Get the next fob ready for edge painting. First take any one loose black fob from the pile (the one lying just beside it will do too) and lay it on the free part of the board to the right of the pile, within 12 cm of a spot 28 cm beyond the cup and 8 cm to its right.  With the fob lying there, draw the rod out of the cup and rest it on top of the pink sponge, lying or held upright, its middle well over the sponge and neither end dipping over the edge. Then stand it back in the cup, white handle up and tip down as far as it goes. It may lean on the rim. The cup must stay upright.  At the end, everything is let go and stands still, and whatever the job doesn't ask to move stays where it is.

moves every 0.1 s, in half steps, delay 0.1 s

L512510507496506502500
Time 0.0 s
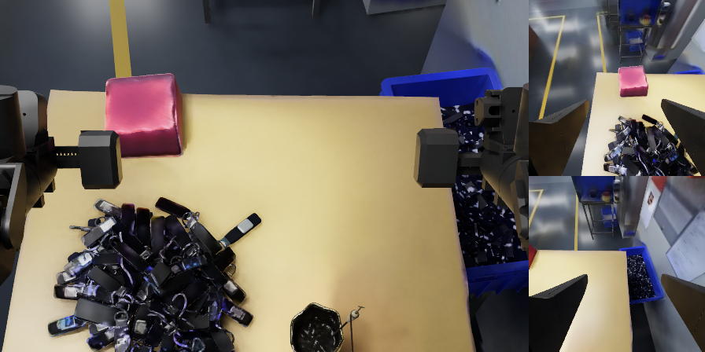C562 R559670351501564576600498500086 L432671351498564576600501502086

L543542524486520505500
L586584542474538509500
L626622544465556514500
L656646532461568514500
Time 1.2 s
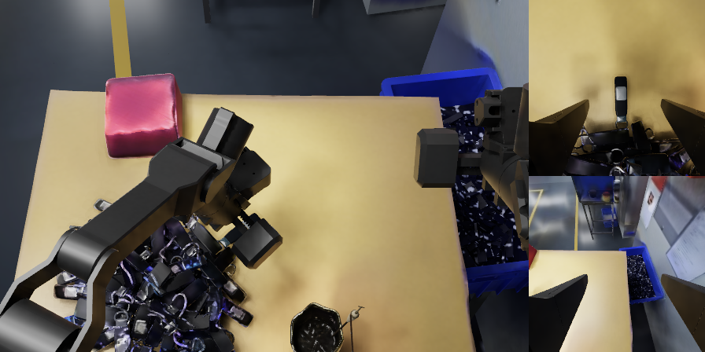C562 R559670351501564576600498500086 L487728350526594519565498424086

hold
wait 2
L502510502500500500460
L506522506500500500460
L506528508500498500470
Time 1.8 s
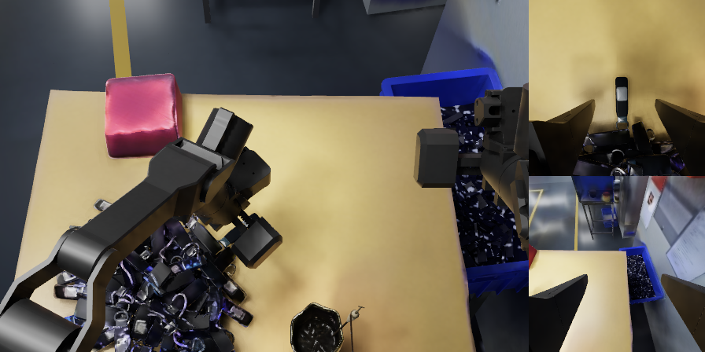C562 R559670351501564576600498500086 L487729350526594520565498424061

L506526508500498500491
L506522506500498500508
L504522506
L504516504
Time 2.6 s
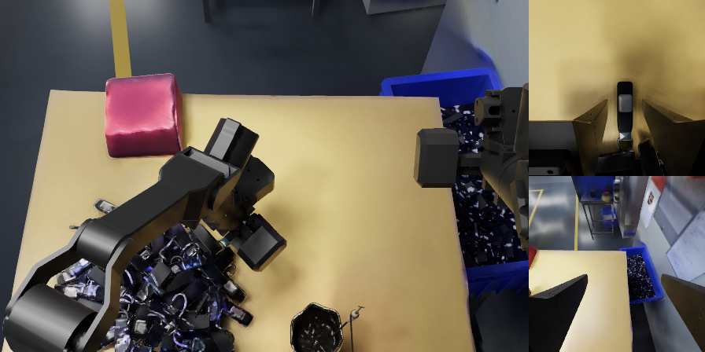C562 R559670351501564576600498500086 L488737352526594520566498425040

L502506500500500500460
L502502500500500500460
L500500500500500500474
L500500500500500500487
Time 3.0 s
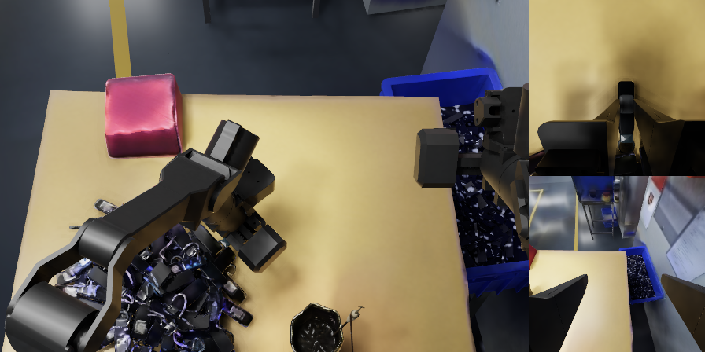C562 R559670351501564576600498500086 L488738352526594520566498425013

L500500500500500500487
L500500500500500500487
L502490502
L502478502
L504470502
L506468504
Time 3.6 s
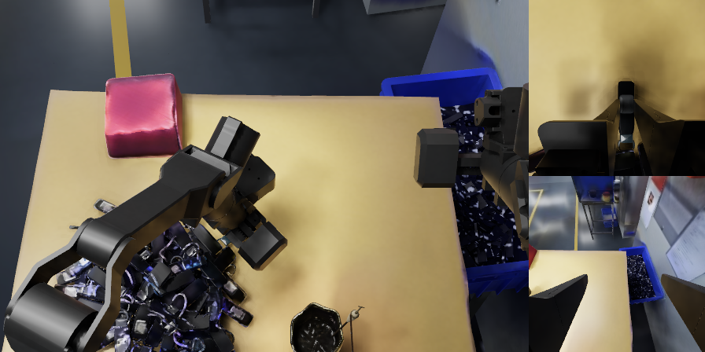C562 R559670351501564576600498500086 L489735352526595520566498425013

L504474504
L502488502
hold
hold
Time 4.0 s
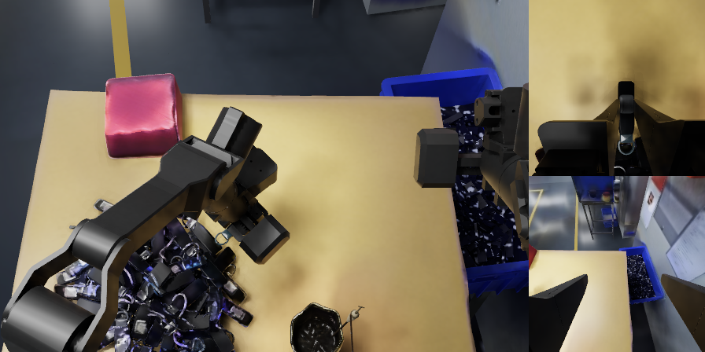C562 R559670351501564576600498500086 L489732353526595520566498425013

hold
L504498504
L517494513
L532492528
L544490540
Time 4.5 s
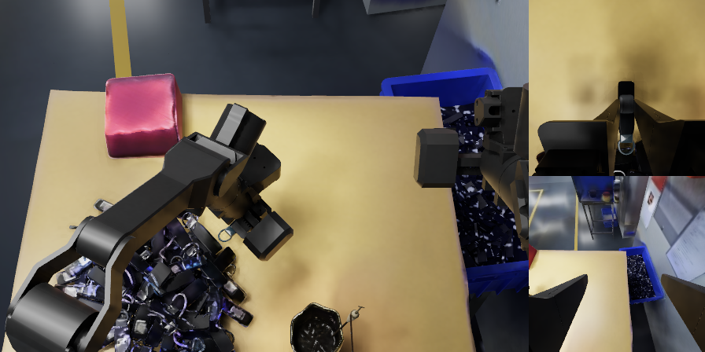C562 R559670351501564576600498500086 L491731355526594520566498425013

L554492545
L562494547500502500490
L566496547
L568500543
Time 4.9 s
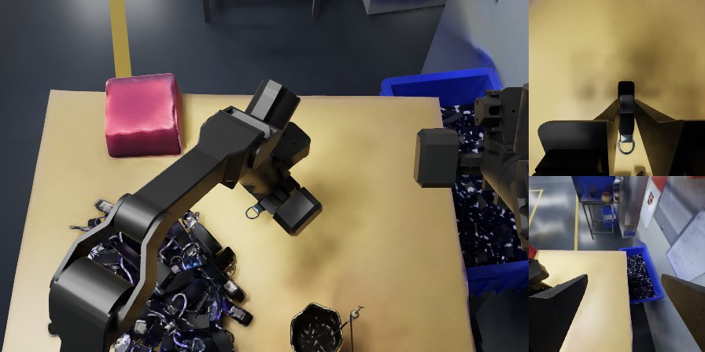C562 R559670351501564576600498500086 L502730364526594520566498425013

L564502535
L557508527
L547508520500502500490
L535506514
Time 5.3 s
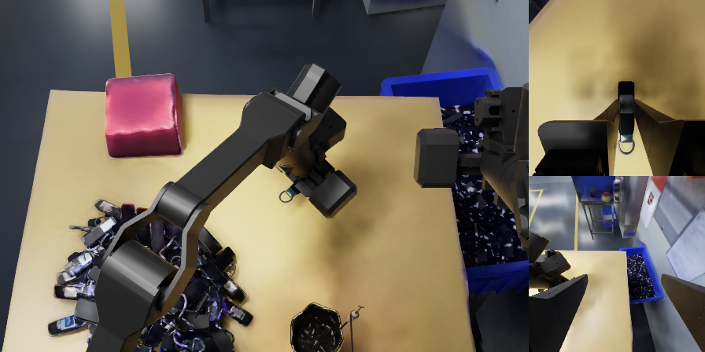C562 R559670351501564576600498500086 L515731371526595520565498424013

L520504507
L510502501
hold
hold
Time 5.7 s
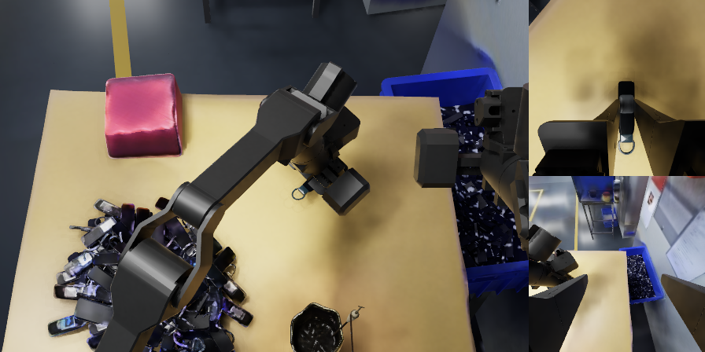C562 R559670351501564576600498500086 L519732372526595520565498424013

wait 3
L498510500
L500520502
L500526500
L500522498
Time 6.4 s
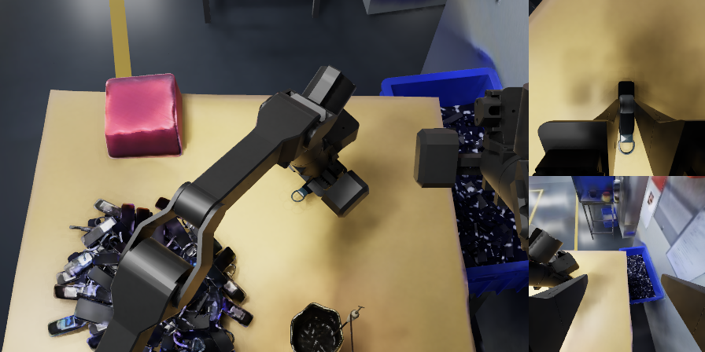C562 R559670351501564576600498500086 L519734372526595520565498424013

L500518498
L500516500
L500508500500500500527
L500504500500500500527
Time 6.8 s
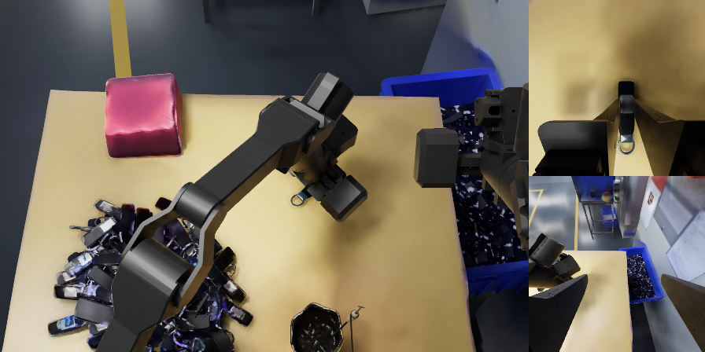C562 R559670351501564576600498500086 L519737372526595520565498424014

L500502498500500500524
hold
hold
hold
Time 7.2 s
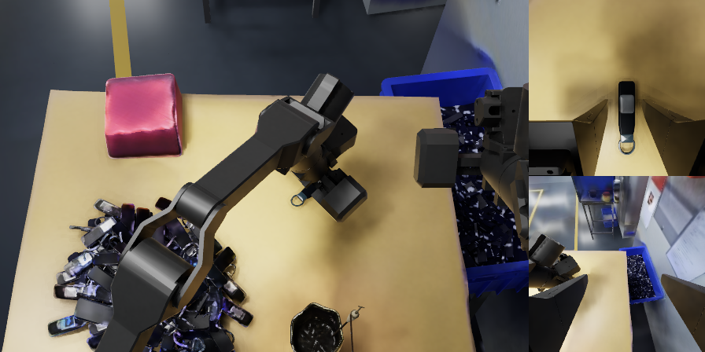C562 R559670351501564576600498500086 L518738372526594520565498424040

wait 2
L496490496
L494480492
L493474490
L494470492
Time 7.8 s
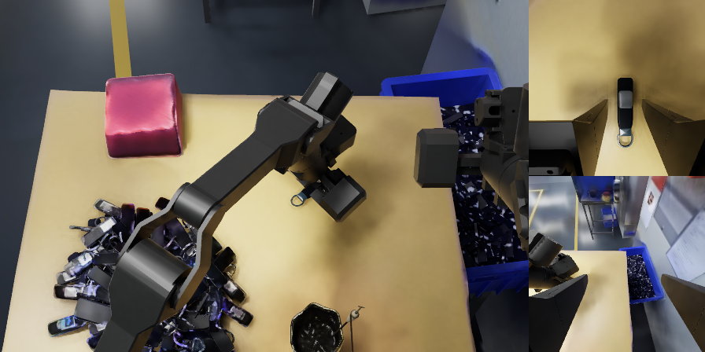C562 R559670351501564576600498500086 L518735371526595520565498424040

L493470490
L496480494
L498492498
hold
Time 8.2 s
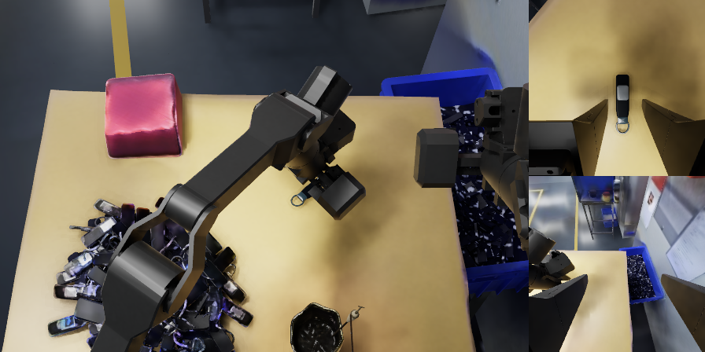C562 R559670351501564576600498500086 L517731370526595520565498424040

hold
hold
hold
L502494498
L507484490502502498500
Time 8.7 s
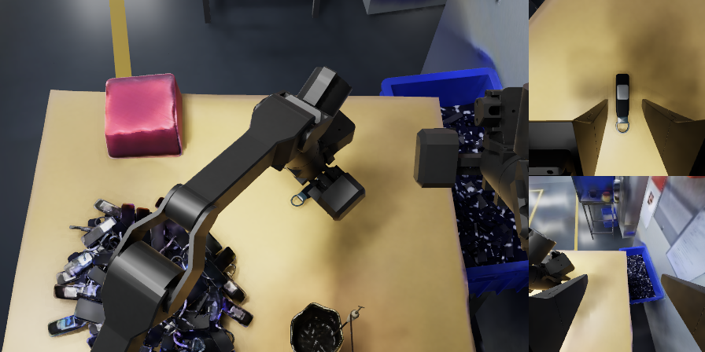C562 R559670351501564576600498500086 L517731369526595520565498424040

L517470475506504496500
L522458459510506495500
L525446447512508493500
L527438433513510489500
